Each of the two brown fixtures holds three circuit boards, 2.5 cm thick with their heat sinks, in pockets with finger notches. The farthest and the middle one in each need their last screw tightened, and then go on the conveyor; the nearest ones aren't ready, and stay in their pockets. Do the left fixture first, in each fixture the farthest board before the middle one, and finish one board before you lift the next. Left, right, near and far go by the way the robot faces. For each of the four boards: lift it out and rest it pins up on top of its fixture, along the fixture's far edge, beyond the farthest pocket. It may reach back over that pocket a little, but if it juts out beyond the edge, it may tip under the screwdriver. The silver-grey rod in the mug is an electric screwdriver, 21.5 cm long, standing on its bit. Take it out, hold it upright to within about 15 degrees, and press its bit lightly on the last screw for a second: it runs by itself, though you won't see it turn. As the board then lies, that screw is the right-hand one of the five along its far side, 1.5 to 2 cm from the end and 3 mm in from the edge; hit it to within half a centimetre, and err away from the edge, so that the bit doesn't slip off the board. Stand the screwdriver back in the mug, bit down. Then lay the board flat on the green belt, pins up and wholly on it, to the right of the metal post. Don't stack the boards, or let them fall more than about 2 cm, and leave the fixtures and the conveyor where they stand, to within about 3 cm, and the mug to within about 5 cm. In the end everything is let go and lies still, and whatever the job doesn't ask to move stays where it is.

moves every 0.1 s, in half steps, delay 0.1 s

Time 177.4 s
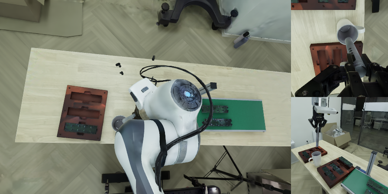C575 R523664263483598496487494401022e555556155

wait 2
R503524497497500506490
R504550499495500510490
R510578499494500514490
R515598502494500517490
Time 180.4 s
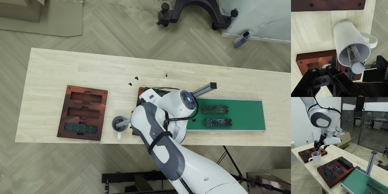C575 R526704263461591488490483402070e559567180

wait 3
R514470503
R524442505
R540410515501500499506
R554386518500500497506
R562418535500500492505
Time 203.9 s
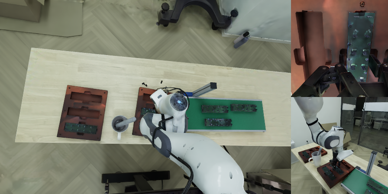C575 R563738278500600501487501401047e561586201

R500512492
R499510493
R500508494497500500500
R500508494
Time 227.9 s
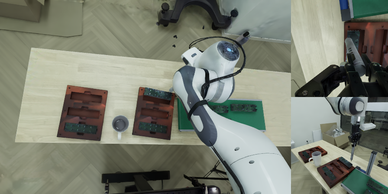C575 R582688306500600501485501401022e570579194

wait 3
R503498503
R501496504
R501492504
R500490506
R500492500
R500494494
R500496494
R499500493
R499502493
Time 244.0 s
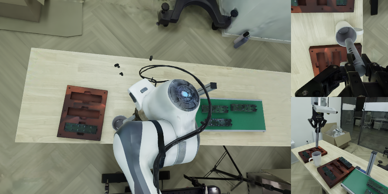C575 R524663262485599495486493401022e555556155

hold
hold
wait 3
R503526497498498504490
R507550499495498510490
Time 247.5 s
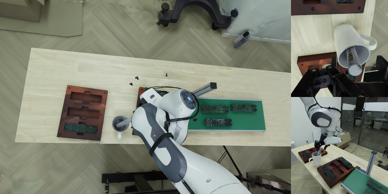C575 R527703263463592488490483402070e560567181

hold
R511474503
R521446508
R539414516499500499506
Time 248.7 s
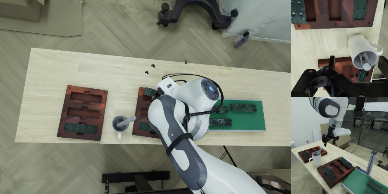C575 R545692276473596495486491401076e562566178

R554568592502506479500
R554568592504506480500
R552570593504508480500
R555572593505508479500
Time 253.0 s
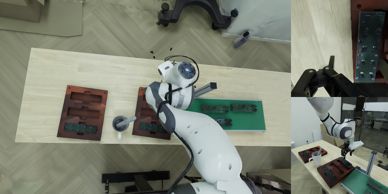C575 R567726310501600507478507403076e562596207

R492500488
R495500488
R496500490
R497516481494500500500
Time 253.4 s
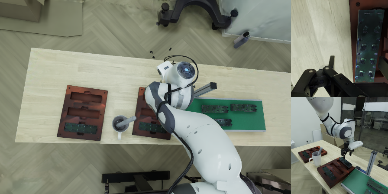C575 R566727310501600506477506403076e562596207

R497530473493500501500
R498528477
R498532480
R498534486497500500500
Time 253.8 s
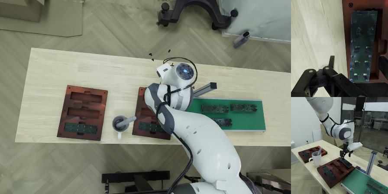C575 R566729306500600503477503403076e562596208

R499536487497500500500
R499530496
R499528499
R500526500500500500500
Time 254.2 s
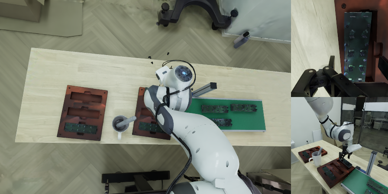C575 R566732303500600501477501403076e562597208

R500526500500500500500
R500528497499500499500
R500530497
R500526500
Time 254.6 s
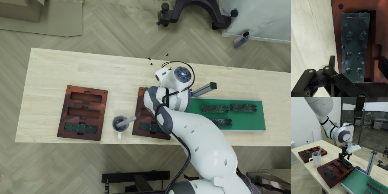C575 R566735302500600499477499403076e562598208

R500520503
R500516506
R500512508501500501460
R500512508501500501460
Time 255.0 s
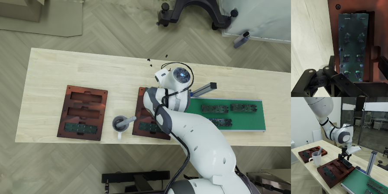C575 R566736301500600499477499403073e562598209

R500512508501500501460
R500510508503500500460
R501508510503500500460
R499506511503500500460
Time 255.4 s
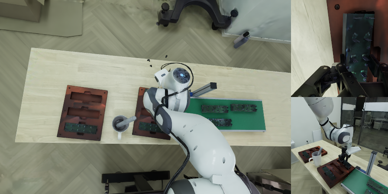C575 R566737301500600498477498403042e562599209

R499506511503500500460
R499506511503500500460
R499506511503500500460
R499506511
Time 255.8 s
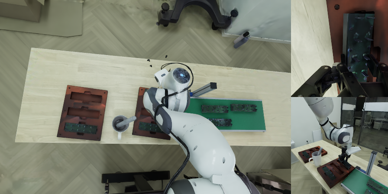C575 R566737301500600498477498403042e562598209

R499506511
R499506511
R499506511
R499506511
R499506511
R499506511
R499506511
R499506511
R499506511
R499506511
R499506511
R499506511
R499506511
R499506511
R499506511
R499506511
R499476511
R499446511
R508402503
R513362488
R532364458497498500490
R550382424494496500490
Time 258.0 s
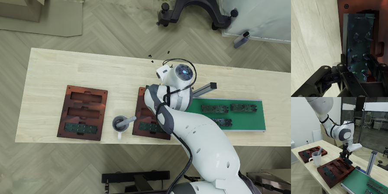C575 R567726305501600502477502403042e563594206

R563408400493494501490
R554438405493494501490
R556452401493494501490
R554460402494492500490
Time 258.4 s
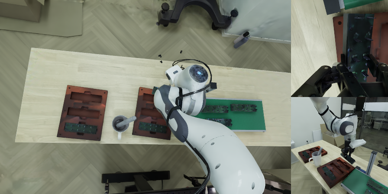C575 R576717297501600501477501403042e566585200

R560460399496492501490
R568460403499492501490
R577460406500492500490
R576460409500492500490
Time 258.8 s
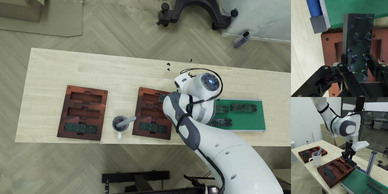C575 R586716288500600499480499402042e569580195

R579462414500492500490
R580464419500490500490
R580466424503490500490
R584468432503492500490
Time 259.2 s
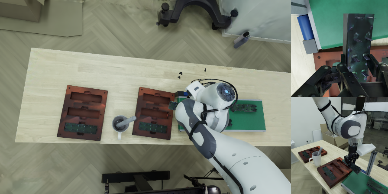C575 R599714279501600499483499402042e574576190

R585470439501492501490
R583472443501492501490
R586474452501492501490
R587476456501492501490
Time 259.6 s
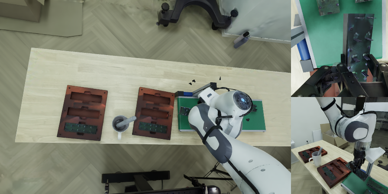C575 R613713273501600499485499401042e578575188

R585478463501492501490
R586480473501494501490
R590482483501494501490
R590488489500494503490
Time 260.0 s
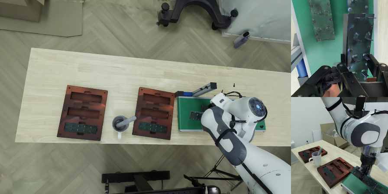C575 R627712269502600500488500401042e583576186

R592492492500494503490
R592496492498494504490
R592496492497492506490
R592496492497492506490
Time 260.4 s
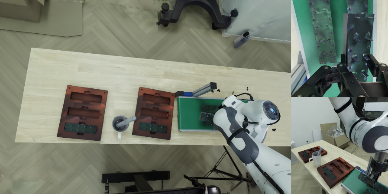C575 R641713268503600501490501400042e588579187

R592496494498494507490
R591494496498494507490
R591494496498494507490
R591494496498494507490
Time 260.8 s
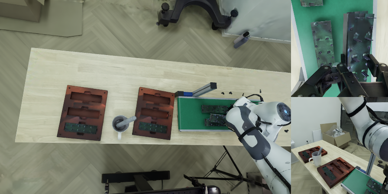C575 R656714268503600501493501400042e595584188

R591494496498494507490
R592496497498492507490
R592496497498492507490
R591496499498492507490
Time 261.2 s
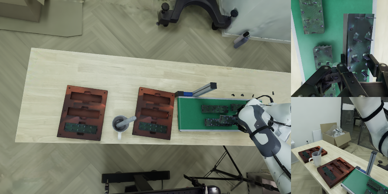C575 R671715267503600501495501400042e601590189

R592496500498494507490
R591494501498494507490
R592494503498492507490
R586504503500492506490
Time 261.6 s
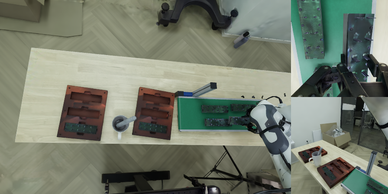C575 R685716266503600500497500400042e608598190

R579510504500494506490
R558512504501494507490
R538520506501494507490
R522522507501496507490
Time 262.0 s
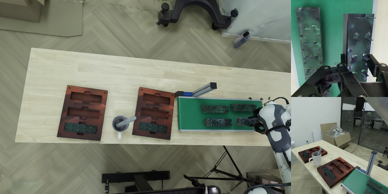C575 R696720265503600500499500400042e613607190

R510520508501496507490
R503516506500496508490
R501510504500496508490
R500502503501496507490
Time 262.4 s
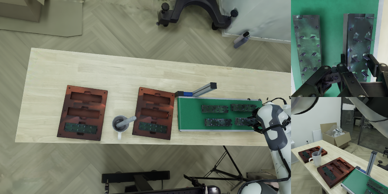C575 R698726266503600499499499400042e615613191

R499498501501498507490
R496498498501498507490
R494498500501498507490
R494498500501498507490
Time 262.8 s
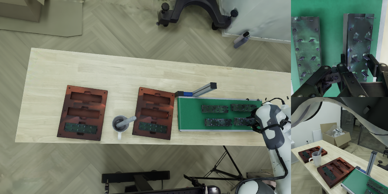C575 R699728266503600499499499400042e616616192

R494494500501498507490
R494490500501498507490
R494486500501498507490
R493486498501498507490
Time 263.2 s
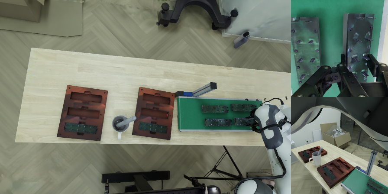C575 R699729266503600499499499400042e616617192

R492486497501498507490
R492486497501498507490
R492486497501498507490
R493488498
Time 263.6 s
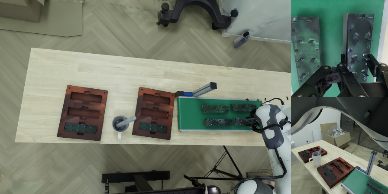C575 R699729266501600500500500400042e616618192

R494490500
R494492500
R496494498
R496496498
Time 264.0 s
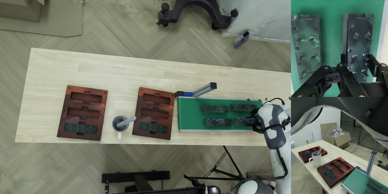C575 R698728266500600500501500400042e616617191

R497496497
R497496497
R497498497
R497500497
R497502497
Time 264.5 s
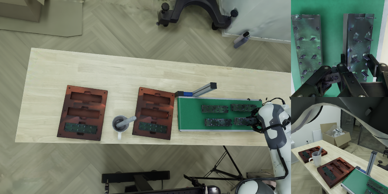C575 R698727266500600500501500400042e616617191

R497502497
R497502497
hold
hold
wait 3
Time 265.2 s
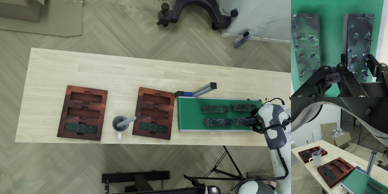C575 R698727266500600500501500400042e616617191

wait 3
R503510500
R501520501
R503524500
R506526503
R507522505
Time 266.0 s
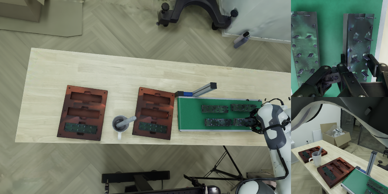C575 R697728265499600499500499400042e616617191

R508520506
R508520506502500496514
R508520506502500496513
R508520506502500496513
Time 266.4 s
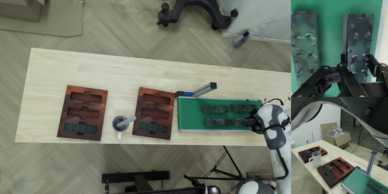C575 R697728265499600499500499400048e616617191

R508520506500500497508
R507518505
R507514505
R508506506
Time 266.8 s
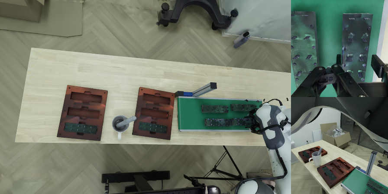C575 R697731265499600499500499400056e616618191

R507500507
R507496507
R504496504
hold
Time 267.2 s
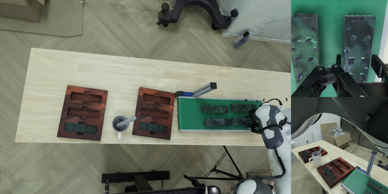C575 R698731266500600500501500400056e616619192

R500470497
R499440496
R496394493499500501532
R492356488497500503532
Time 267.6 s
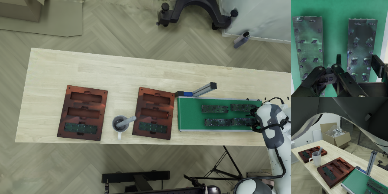C575 R700726268502600501501501400059e616617191

R487330485497500503529
R481322479496500504520
R478342476496502504511
R476366473494502505500
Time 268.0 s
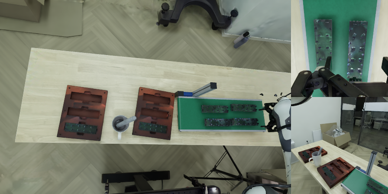C575 R701702270502600502501502400088e614607189

R477406472494502505500
R479436474494500505500
R481466476496500504500
R483484478
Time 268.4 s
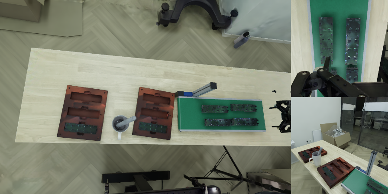C575 R700689269502600502501502400088e612601188

R484492479
R484494479
R484494479
R484494479
R485492481
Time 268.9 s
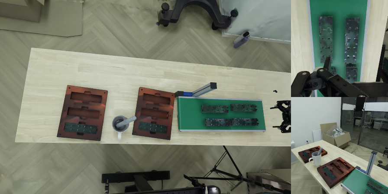C575 R700689268501600501501501400088e612600187

R488492484
R492494488
R495496494
hold
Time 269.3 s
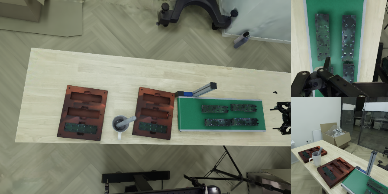C575 R698688266500600500501500400088e611598186

hold
R503504503
R503504503
R504502504
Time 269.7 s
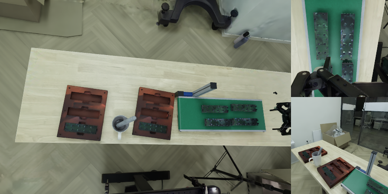C575 R697688266500600500501500400088e611598186

R504502504
R504502504
R504502504
R504502504
R504502504
R504502504
R504502504
R504502504
R504502504
R504502504
R504502504
R504502504
R503502503
R504500502
hold
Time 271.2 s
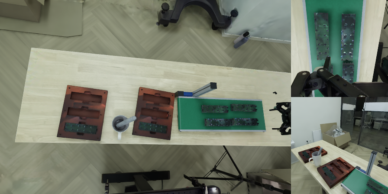C575 R698688266500600500501500400088e611598186

done
